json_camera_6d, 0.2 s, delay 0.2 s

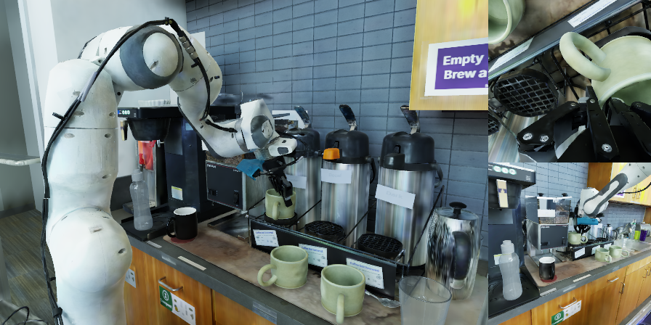R 140 127 1032, 36 89 29, -32 -17 93, 10. Camera 498, -2 -98 -19
{"arm": {"position": [0.140, 0.127, 1.032], "rotation": [-0.880, 0.422, -0.218, -0.315, -0.174, 0.933], "gripper": 0.010}}

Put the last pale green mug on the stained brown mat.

{"arm": {"position": [0.137, 0.124, 1.031], "rotation": [-0.880, 0.421, -0.218, -0.315, -0.176, 0.933], "gripper": 0.000}}
